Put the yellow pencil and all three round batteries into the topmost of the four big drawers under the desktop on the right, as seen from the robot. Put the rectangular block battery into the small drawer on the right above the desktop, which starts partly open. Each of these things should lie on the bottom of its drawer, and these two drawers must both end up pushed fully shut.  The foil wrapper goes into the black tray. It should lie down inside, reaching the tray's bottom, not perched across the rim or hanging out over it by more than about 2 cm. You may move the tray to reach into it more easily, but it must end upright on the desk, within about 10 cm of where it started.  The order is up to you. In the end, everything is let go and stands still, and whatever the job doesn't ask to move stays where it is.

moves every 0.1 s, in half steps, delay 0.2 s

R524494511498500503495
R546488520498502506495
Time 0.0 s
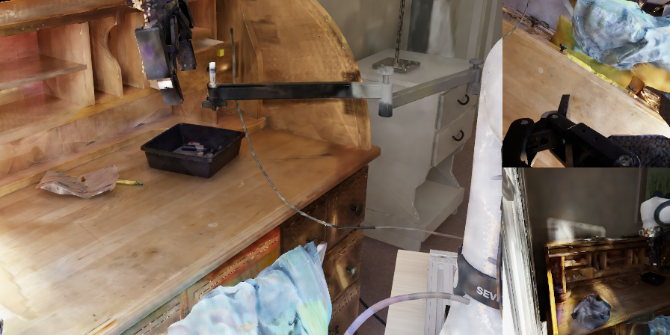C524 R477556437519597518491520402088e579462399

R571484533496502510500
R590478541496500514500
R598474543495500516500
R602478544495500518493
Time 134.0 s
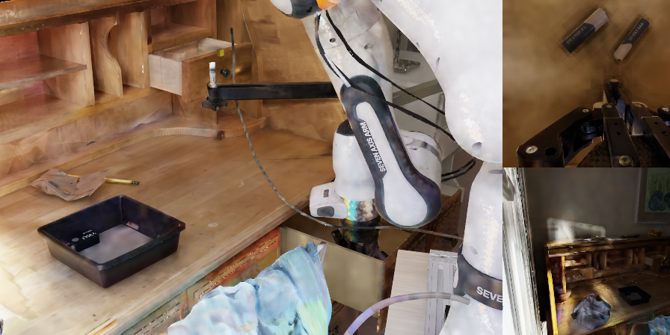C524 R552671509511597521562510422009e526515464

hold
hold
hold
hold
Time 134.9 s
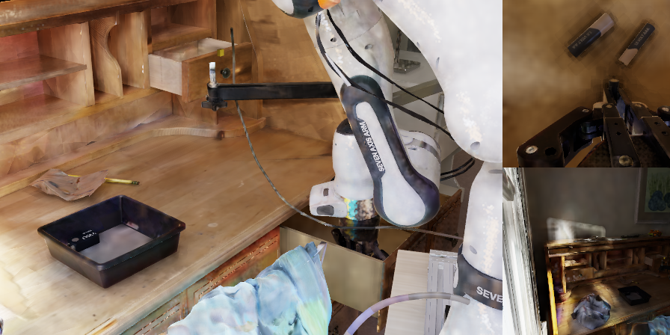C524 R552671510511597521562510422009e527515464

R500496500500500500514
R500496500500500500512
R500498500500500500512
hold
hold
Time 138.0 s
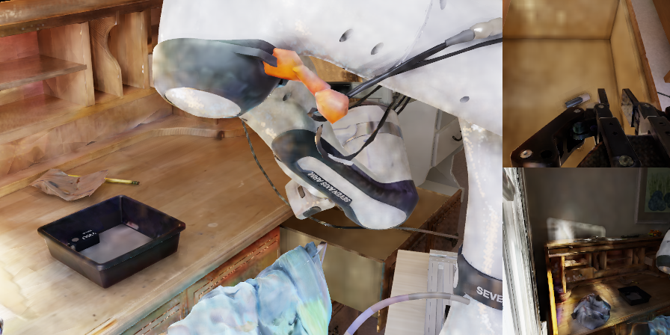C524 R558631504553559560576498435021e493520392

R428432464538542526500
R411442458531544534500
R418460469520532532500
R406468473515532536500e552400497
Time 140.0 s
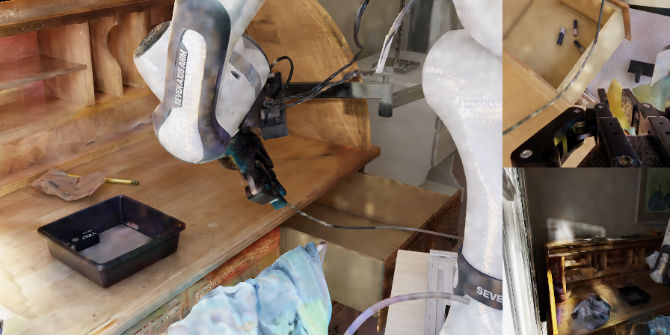C524 R507614480550583526501530405021e518483384

R373474502502532534500e513480544
R370476503502532534500e509484546
R369476502501534536500
R371476501499534535500
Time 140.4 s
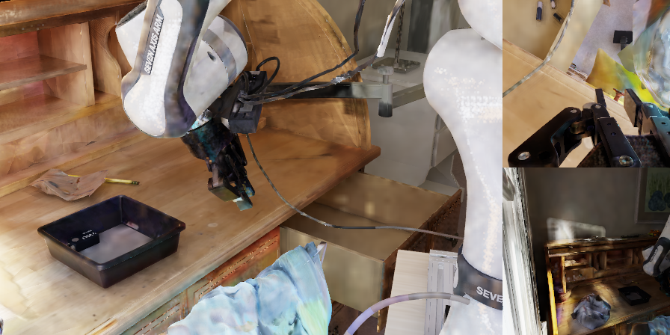C524 R494613477540590518484526405026e520480388

R371476501498534532510
R371478501498534532510
R371480501500534531508
R373482502499534528506
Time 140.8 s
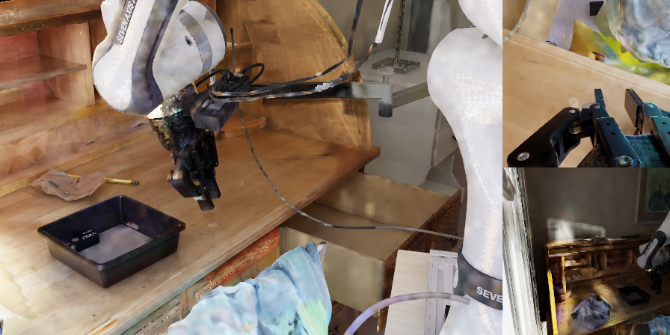C524 R477612474526596508466517408037e520479394

R373484502499534528506
R374486505497534527505
R405488511502526520500
R406496514501526517519
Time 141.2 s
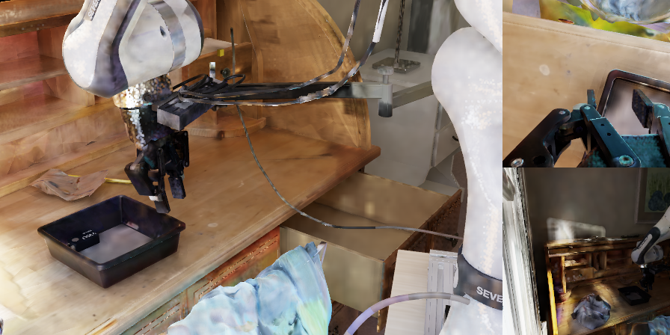C524 R463612471515599501453508412043e519480397

R402504513501528517519
R387510513502530520518
R407512519503526514507e463534514
R415522526504522512500e456540513
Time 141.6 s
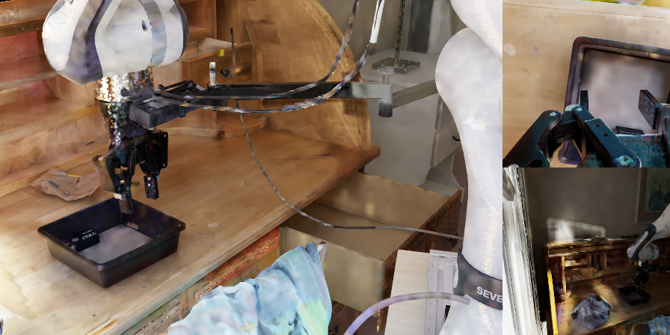C524 R452611468504600495444498417062e518481399

R422528529505520510500
R425530533508520510500
R429530533509518508500
R439528532511516505500
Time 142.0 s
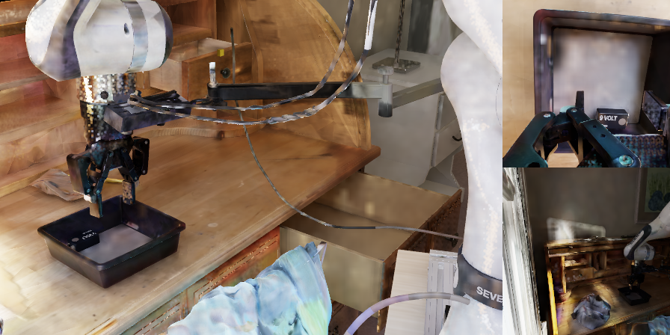C524 R442614467497599490438490422062e514484402

R448528533512514503500
R456528536512512503500
R460528536512510503500
R462528537511510502500
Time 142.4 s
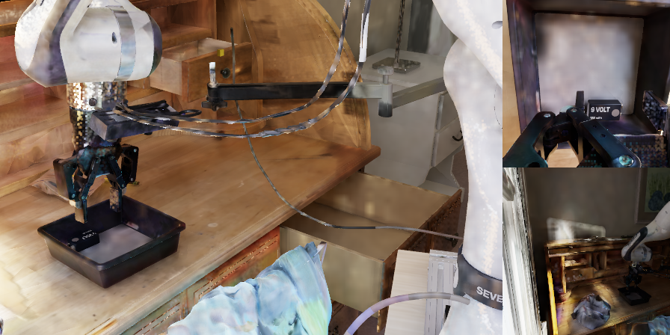C524 R438616467495599490436489424062e511487402

R463528536511510502500
R463528536511508502500
R466526535512508500500
R470520533512506500500
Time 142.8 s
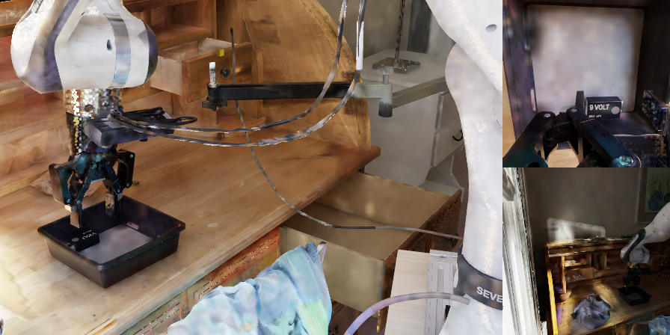C524 R436618468494599490435488425062e510489403

R472516532512506500500
R473514531511506502500
R475512529511508502500
R476512530511506502500
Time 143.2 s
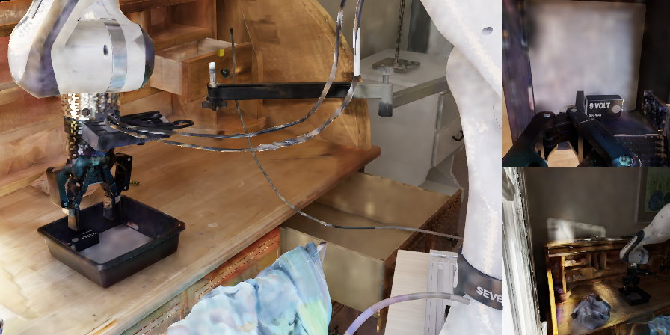C524 R435620468494599490435489425062e508490403

R479512525510506499500
R487510517507504500500
R492508509
R498502503
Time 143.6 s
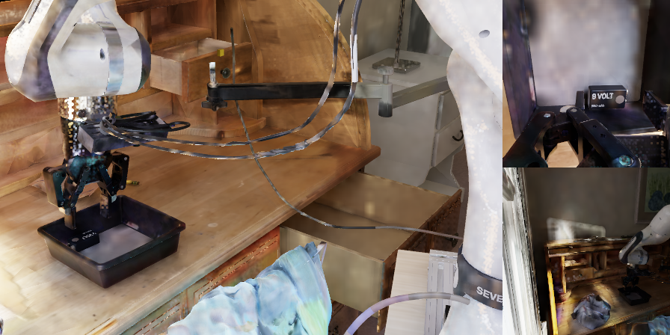C524 R433621471493600494433491426062e507492403

hold
R501494498
R502494497
R502494497
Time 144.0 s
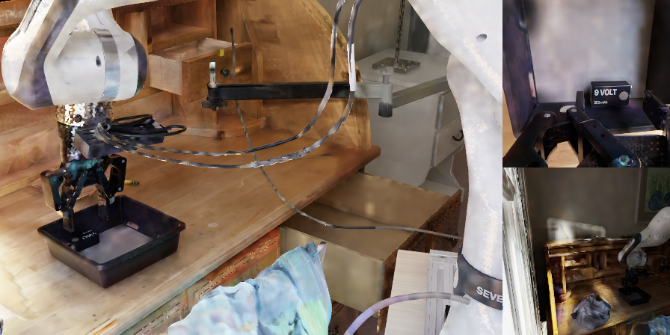C524 R432622472493600496433492426062e506493403

R502494497
R502494497
R502494497
R502494497
R504494498
R504496498
R505498496
R507500497
R507502497
R507502497
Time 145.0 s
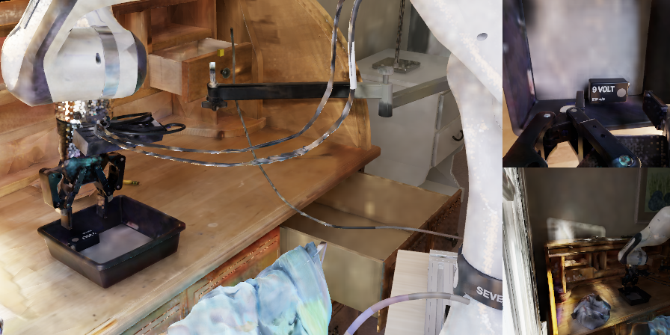C524 R432621472493600495433492426062e506493403

R504500498
hold
hold
hold
